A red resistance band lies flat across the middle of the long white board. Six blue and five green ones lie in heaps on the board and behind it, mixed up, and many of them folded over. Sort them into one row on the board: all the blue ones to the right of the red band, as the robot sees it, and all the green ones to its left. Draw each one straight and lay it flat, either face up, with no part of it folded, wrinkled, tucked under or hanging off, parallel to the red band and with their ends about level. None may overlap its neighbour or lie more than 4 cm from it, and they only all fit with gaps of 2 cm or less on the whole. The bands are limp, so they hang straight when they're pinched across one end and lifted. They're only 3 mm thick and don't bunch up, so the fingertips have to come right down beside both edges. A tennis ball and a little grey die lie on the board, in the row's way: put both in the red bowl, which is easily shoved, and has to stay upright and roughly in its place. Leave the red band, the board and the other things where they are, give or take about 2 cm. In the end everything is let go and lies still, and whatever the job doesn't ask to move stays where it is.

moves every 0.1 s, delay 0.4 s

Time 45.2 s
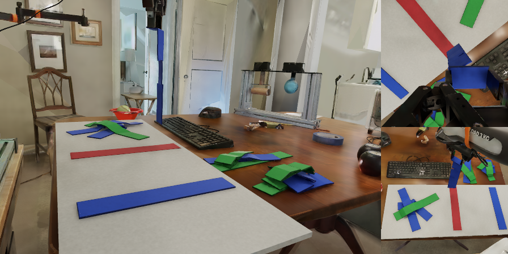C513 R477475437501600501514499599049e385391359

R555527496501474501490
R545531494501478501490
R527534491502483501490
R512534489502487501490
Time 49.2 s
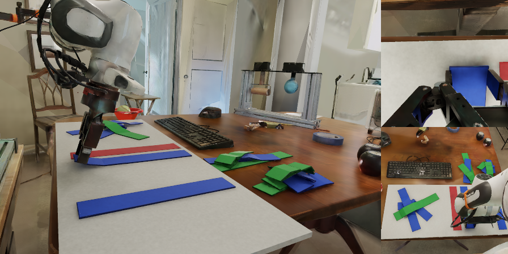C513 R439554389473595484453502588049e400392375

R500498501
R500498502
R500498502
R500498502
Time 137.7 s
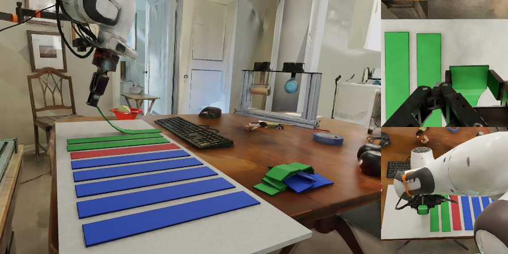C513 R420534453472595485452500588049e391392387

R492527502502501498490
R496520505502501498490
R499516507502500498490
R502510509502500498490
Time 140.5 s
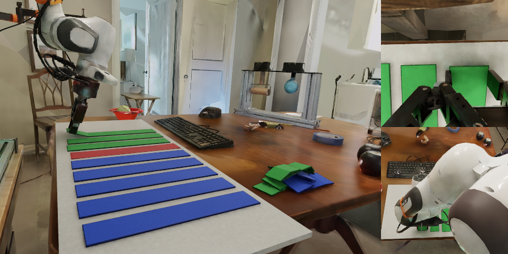C513 R408554448473595486454500589049e394395397

R499499499500500501509
hold
R499494499500501500500
R499488499
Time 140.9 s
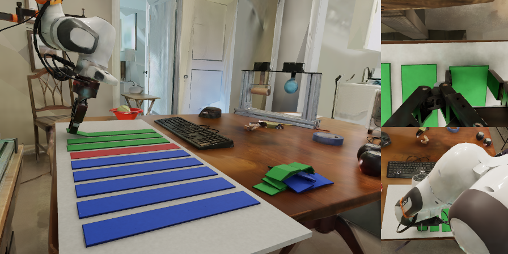C513 R408554448473595486454500589053e394395397

R505478497498503500500
R511467496498505499500
R530462492497508497500
R545460488496510496500
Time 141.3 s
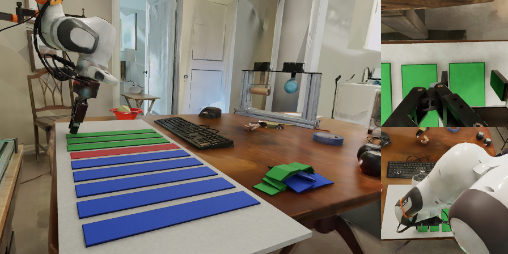C513 R408554448473595486454500589058e394395397

R566469480495513496500
R581479476494514496500
R591488473494515495500
R594495473493515495500
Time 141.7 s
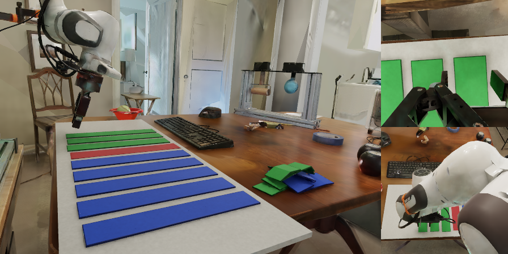C513 R413548447473595484458504591058e393393393

R595500474492515496500
R595503476491515496500
R596505477491515496500
R597505478491515496500
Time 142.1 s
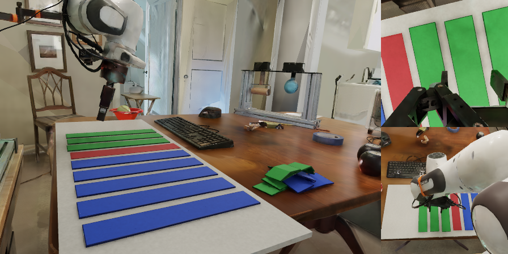C513 R437541440477596483472510596058e396393388

R598505478491515496500
R599505478492514495500
R599505478492514495500
R599506478492514495500
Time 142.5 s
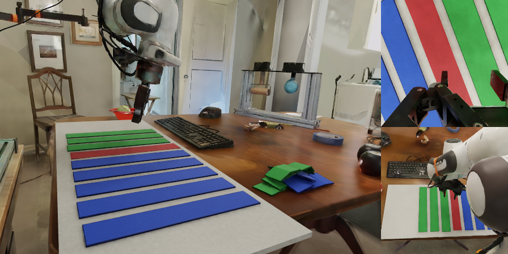C513 R465540431480596481489517598058e406397392

R599506478492515495500
R600506479492515495500
R601507480493515495500
R601508481494515496500
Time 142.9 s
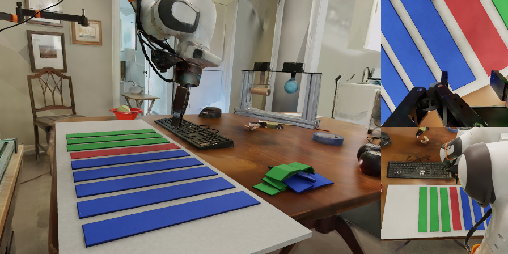C513 R494540423483596478506524597058e418404399

R596512484495515496500
R592516486496514496500
R576527491497511497500
R562535495498509498500
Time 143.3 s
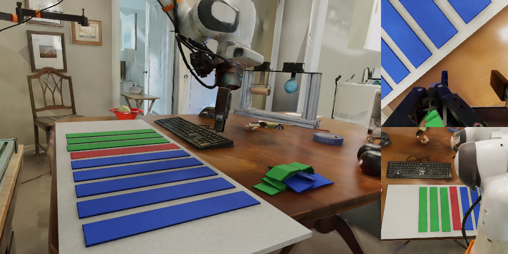C513 R523539414486595472522530593058e432416403

R541544501500506499500
R526547505501504500500
R513541507502502501500
R507533508503502501500
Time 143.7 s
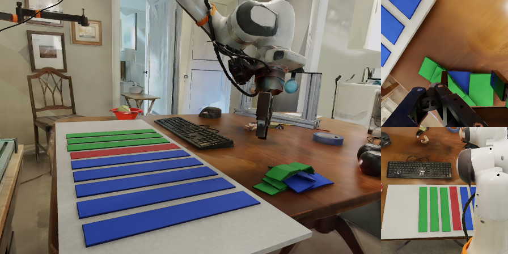C513 R548542407488594468536534587058e445434405

R504521507503501501500
R504512506504501501500
R503506505504502501500
R502504505505502501500
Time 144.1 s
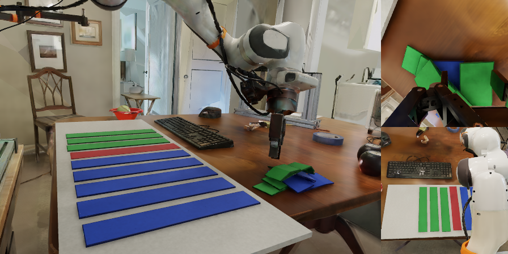C513 R556554406488593466539536585058e452449405

R500504504505502501500
R499504504504502502500
R499504504504502502500
R499504504504501502500
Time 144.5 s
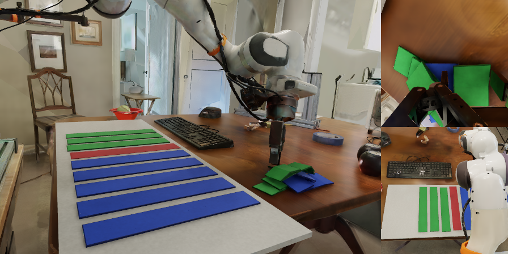C513 R557557407489593465539536585058e453453405

R499503503503500501500
R499502502
hold
hold
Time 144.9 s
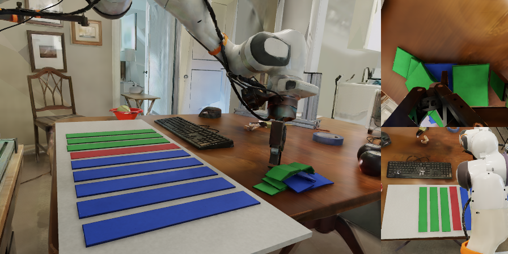C513 R557557407488594467540535585058e454454404

hold
hold
hold
hold
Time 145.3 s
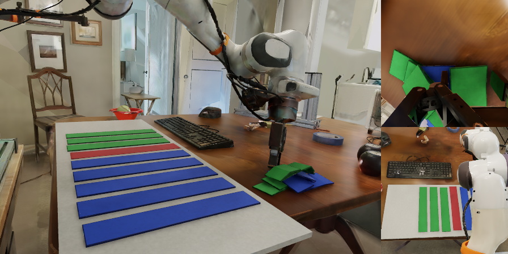C513 R556558407487594469541533585058e454454404

R501501498
R503503497500499501500
R503504497
R503505497
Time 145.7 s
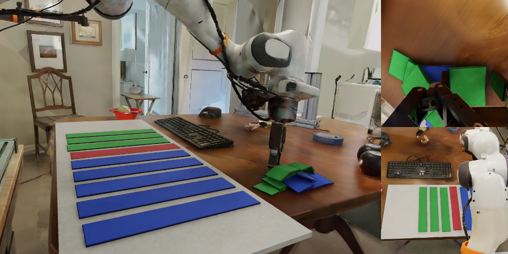C513 R556558408487594469540533585058e454454404

R502505498
R501505499
R500504499
R500503500
R500502500
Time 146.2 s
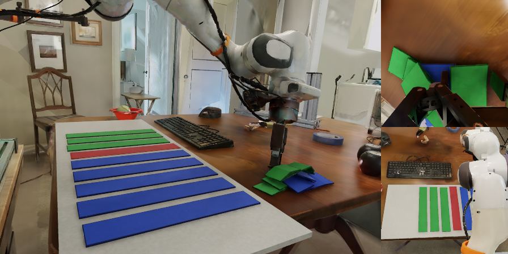C513 R557559407487594469539533586058e454455403

hold
hold
hold
hold
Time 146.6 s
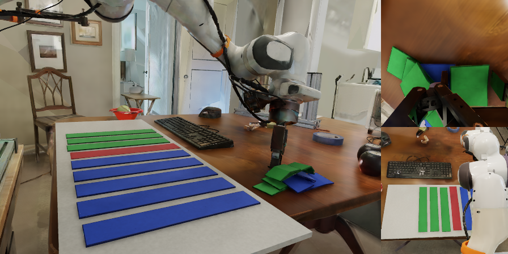C513 R557560407487594469539533586058e455456403

hold
hold
hold
hold
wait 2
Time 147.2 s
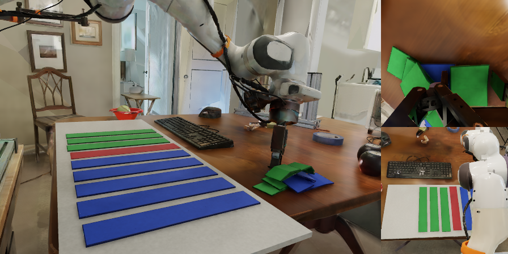C513 R557560407486594469539534586058e455456403

hold
R500502500500500500478
R500502500500500500478
R500502499500500500481
R500502498500500500487
R499502498500500500487
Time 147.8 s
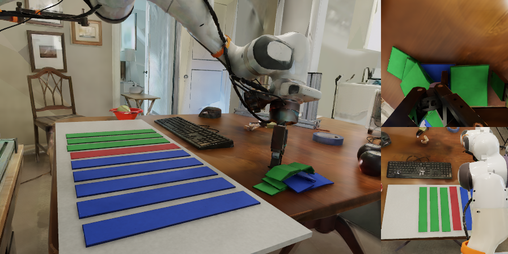C513 R557560407486594469539534586057e455457403

R500502498500500500487
R500502498
R499502498
R499502498
R499502498
R499502498
R499502498
R497500500
R495499502
R487498509506500498490
R479497516511500495490
R468499525518499492490
R456499532523499490490
R451501536523499492490
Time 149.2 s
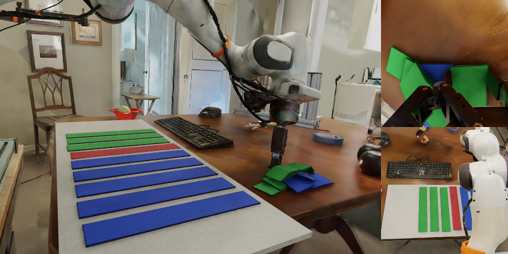C513 R557560407486594470539533586049e455456403

R446501536521499494490
R452500527514499497490
R459500518509499500490
R466499512505499501490
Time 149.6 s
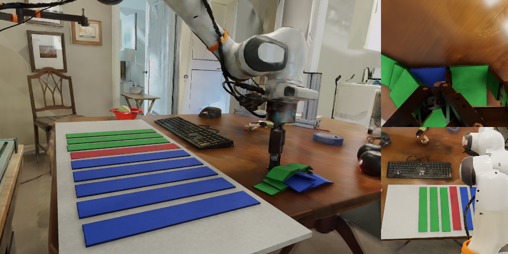C513 R557561410496599484541516590049e452445402

R472499509503499502490
R476499507502499502516
R477499506502499502516
R477500506502499502516
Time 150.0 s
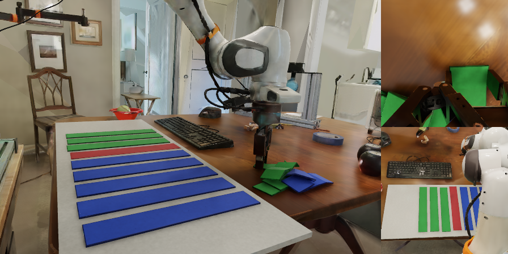C513 R550562416501600498542502591049e448436400

R480500505501499501508
R486498501
R489497498
R490497496
